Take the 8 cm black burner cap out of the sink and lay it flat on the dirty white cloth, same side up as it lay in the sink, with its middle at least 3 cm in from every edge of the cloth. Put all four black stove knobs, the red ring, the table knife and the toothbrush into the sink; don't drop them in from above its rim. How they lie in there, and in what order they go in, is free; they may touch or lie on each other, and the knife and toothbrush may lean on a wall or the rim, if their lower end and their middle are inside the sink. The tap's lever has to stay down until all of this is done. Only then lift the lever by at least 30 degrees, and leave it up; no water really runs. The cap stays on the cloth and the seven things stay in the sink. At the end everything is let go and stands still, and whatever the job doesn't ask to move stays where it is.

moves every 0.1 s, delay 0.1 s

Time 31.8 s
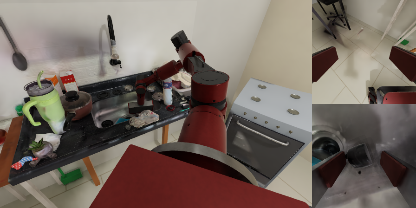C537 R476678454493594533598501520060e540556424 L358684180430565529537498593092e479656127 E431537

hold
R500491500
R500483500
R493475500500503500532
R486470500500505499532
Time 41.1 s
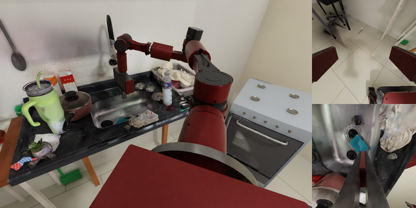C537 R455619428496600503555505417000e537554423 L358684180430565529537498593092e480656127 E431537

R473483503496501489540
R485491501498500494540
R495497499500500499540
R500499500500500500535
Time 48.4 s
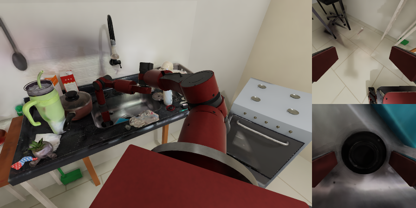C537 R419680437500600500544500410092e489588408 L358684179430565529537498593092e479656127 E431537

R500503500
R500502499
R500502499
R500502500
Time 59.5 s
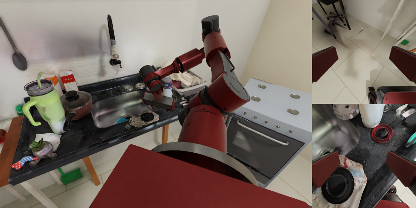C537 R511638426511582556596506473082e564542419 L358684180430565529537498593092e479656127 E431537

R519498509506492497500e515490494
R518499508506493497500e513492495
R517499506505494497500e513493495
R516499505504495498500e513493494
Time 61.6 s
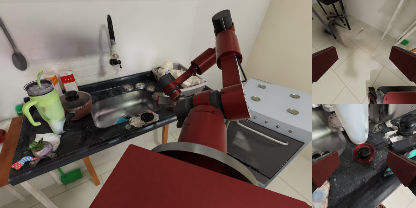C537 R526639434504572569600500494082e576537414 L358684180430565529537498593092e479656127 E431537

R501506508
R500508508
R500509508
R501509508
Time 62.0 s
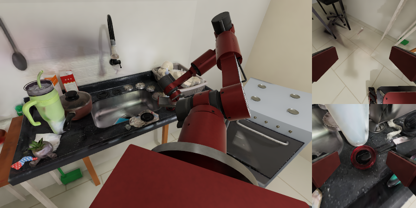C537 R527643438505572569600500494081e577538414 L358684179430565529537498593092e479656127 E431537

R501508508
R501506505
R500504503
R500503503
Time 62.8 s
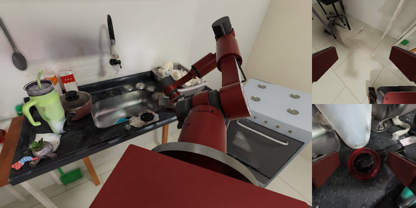C537 R527647441504572569600500494081e579542414 L358684179430565529537498593092e479656127 E431537

R501501500500500500460
R500500500500500500460
R500500500500500500460
R500500500500500500460
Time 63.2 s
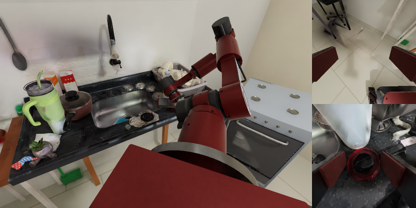C537 R527647442504572569600500494059e579542414 L358684179430565529537498593092e479656127 E431537

R499493494
R499487488
R492482485499502498490
R485478483498503495490
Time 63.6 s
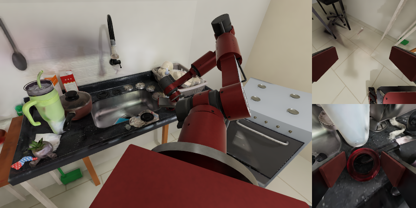C537 R526643438505573569600499493059e576540415 L358684180430565529537498593092e479656127 E431537

R477479488496505492490
R473481494495507490490
R476485498496506491490
R479487501497504493490
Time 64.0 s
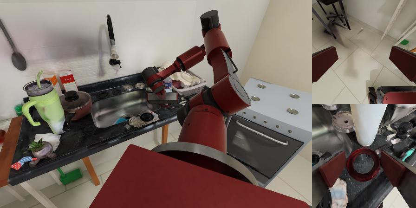C537 R516634434519575563598487485059e562537418 L358684179430565529536498593092e480656127 E431537

R488492501498502496490
R498498500
hold
hold
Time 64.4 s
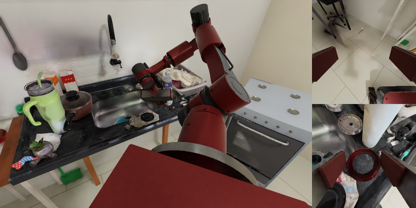C537 R512631435525575561597482483059e552533420 L358684179430565529537498593092e479656127 E431537

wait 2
R496502504e495499501
R485507513501500501490e484496501
R472514523503498503490e469494502
R459521532504496503490e455494502
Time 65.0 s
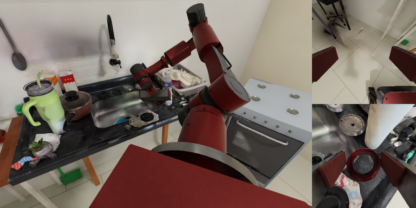C537 R508634439524575562597483483059e546532420 L358684179430565529537498593092e479656127 E431537

R447527538504495503490e442498501
R438534540504492504490e435504498
R430540537503489505490e431512495
R426544530502487505490e431521491
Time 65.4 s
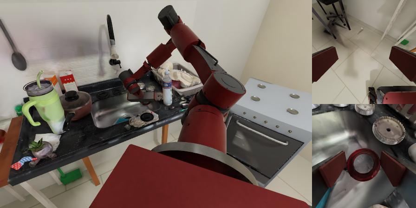C537 R479649457510572568599492494059e519535419 L358684179430565529536498593092e480656127 E431537

R426547519501486504490e435528488
R431547508500486504490e442532486
R442543500499487504490e453531486
R456535496499490503490e466526488
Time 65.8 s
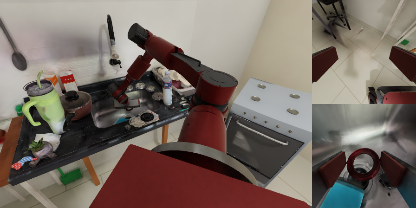C537 R449669463491572569599499514059e496545415 L358684179430565529536498593092e480656127 E431537

R474521495499494501490e481517492
R490508497e493506497
R498501500
hold
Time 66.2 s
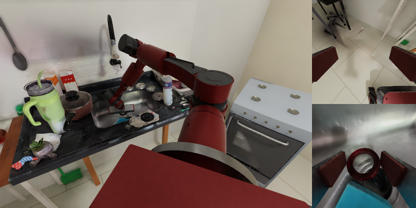C537 R443674462487573568598500519059e488550412 L358684179430565529536498593092e480656127 E431537

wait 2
R500504500
R500507500
R500508499
R500508499
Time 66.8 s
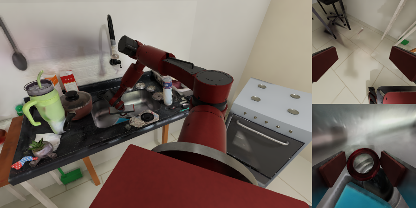C537 R443676462487572568598500519059e488552412 L358684179430565529536498593092e480656127 E431537

R500508500
R500507500
R500504500500500500518
R500501500500500500518
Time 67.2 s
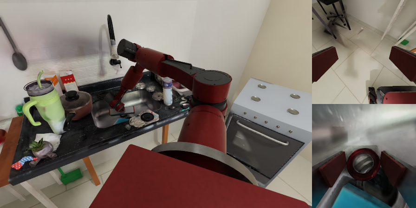C537 R444679462487572568598500519063e487554412 L358684179430565529536498593092e480656127 E431537

R500500500500500500509
hold
hold
hold
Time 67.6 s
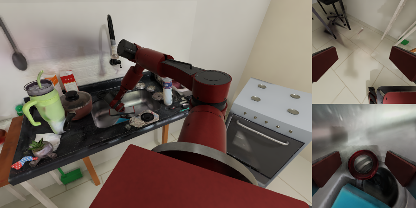C537 R444679462487572568598500519077e487553412 L358684179430565529536498593092e480656127 E431537

R500488500
R499477499
R491472495495498502493
R483470490490497503493
R480474486487496505500
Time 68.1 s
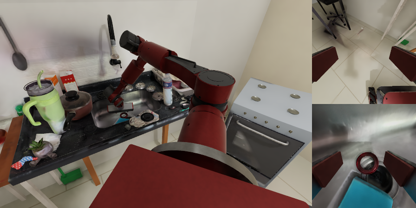C537 R441670459484576563598502522072e491546413 L358684179430565529537498593092e480656127 E431537

R480479482485495506500
R485481480485496505500
R489483479485496505500
R496482477484496506500
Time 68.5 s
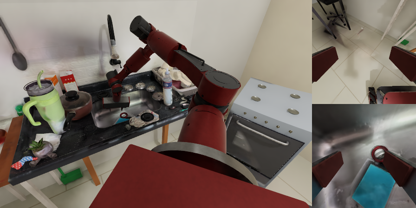C537 R433661450473587541595516528071e504537416 L358684179430565529536498593092e480656127 E431537

R501482475484496506500
R506480473484496505500
R511479471484496505500
R518476470484496505500
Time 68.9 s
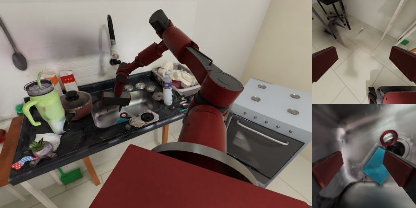C537 R434653439465592519591528530071e520536420 L358684179430565529536498593092e480656127 E431537

R523474469484496505500
R526473468485496505500
R529473468486497504500
R529472470487497504500
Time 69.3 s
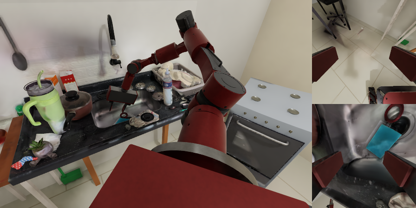C537 R444642425458591495586541529071e543539422 L358684179430565529537498593092e480656127 E431537

R530473471488496504500
R526477477490497503500
R521481482492498503500
R510490491496499502500
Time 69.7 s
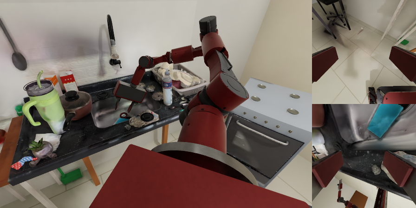C537 R456631413455586478583550525071e562543419 L358684179430565529537498593092e480656127 E431537

R502498499
hold
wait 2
R501500497e503502499
R506501492499499502500e511508497
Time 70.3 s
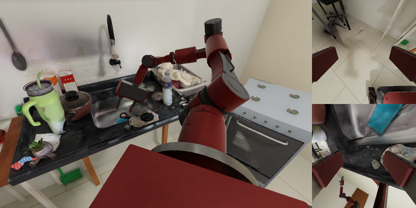C537 R457630412453585476582552525071e567546418 L358684179430565529536498593092e480656127 E431537

R514502486499498504500e524516493
R521501482499497506500e535523488
R525498481500497508500e543526482
R531493483502499508500e551525474
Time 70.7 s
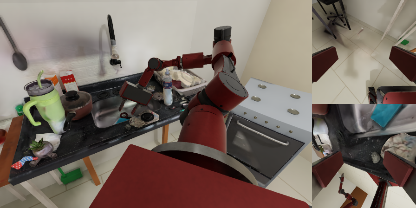C537 R465629404447580473575559528071e581554412 L358684179430565529536498593092e480656127 E431537

R537490487505500508500e556522465
R541487493509500508500e558516457
R546485498513501506500e557508450
R548484502515502504500e553501446
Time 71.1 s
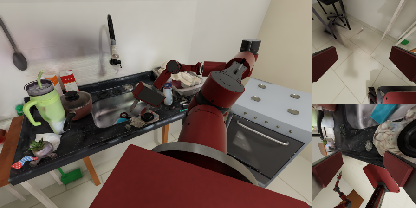C537 R479624400439577482568563536071e600561398 L358684179430565529536498593092e480656127 E431537

R548484504517503501500e547494444
R546483505518503499500e539489445
R543485504517502497500e531486449
R536488503514502496500e523485457
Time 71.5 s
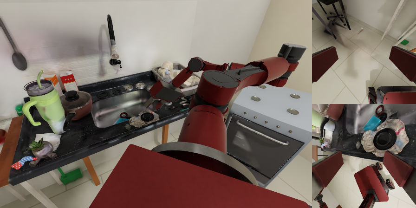C537 R499617402437578504569553550071e619558376 L358684179430565529537498593092e480656127 E431537

R527491503511501496500e515487468
R516495502507501497500e508492482
R506498500e503497493
hold
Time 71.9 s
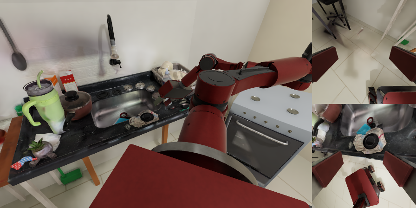C537 R508613403441579516572542556071e625554364 L358684179430565529536498593092e480656127 E431537

hold
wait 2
R502502506e500498500
R508508523502503500500e500491498
R519516545505507500500e500482496
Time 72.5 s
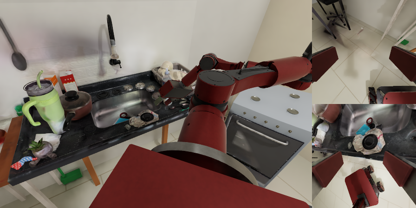C537 R510614407442579518573541555071e625551363 L358684179430565529536498593092e480656127 E431537

R535525561508509498500e499475494
R555532570511511495500e498471494
R574534572514512491500e496468495
R588530566516510487500e495468496
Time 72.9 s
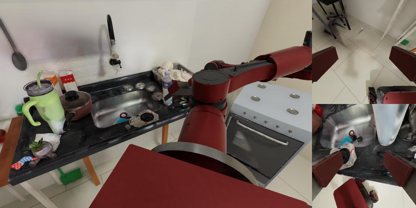C537 R532627437452578540583526549071e624541361 L358684179430565529536498593092e480656127 E431537

R591522553515507484500e494472497
R577513536511505486500e495478498
R548506521507503491500e496487499
R518502507503502497500e499495500
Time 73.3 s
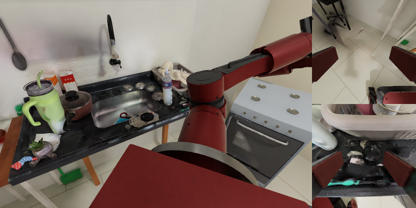C537 R562633453469577556589503545071e622531360 L358684179430565529536498593092e480656127 E431537

R503500501
hold
hold
hold
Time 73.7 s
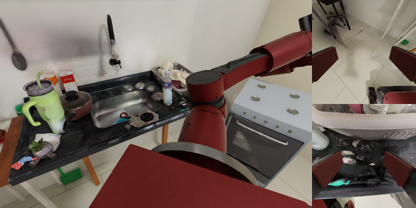C537 R565633454471576558590500544071e622530360 L358684179430565529536498593092e480656127 E431537

R499504501
R498507503
R497507503
R496507503
R496508504
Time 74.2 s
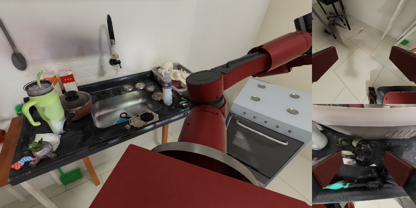C537 R564636455471576558590501544071e621531362 L358684179430565529536498593092e480656127 E431537

R497508504
R496508505
R496509506
R496509506
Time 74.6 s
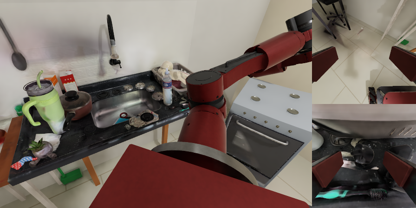C537 R563640457472576558590500544071e619532367 L358684179430565529536498593092e480656127 E431537

R496509507
R496509507
R497508506
R498504503499499500460
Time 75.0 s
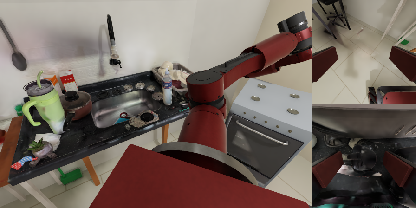C537 R561644460472576558590500544071e618533372 L358684179430565529536498593092e480656127 E431537

R499501501499499500460
R499500500500501500460
R499500500500500500460
R500500500500499499460e503504497
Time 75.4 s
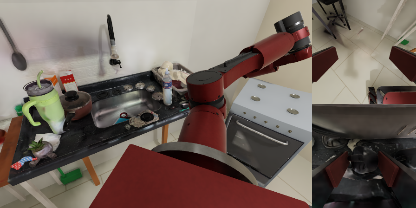C537 R561644461471577558590500544049e617533372 L358684179430565529536498593092e480656127 E431537

R503492494e507499487
R506484487
R497476479
R486472473500500499490
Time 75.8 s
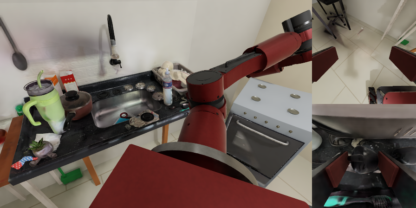C537 R561639457471577557590501544049e619532368 L358684179430565529537498593092e480656127 E431537

R478473472501499497490
R473473474501499496490
R468473477501499496490
R467473478
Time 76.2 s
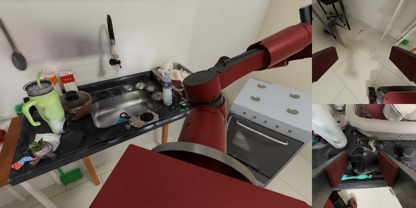C537 R551628444474578557590497544049e619525362 L358684179430565529536498593092e480656127 E431537

R465473481501500498490
R465474483501500497490
R463474485501499497490
R462474487501499497490
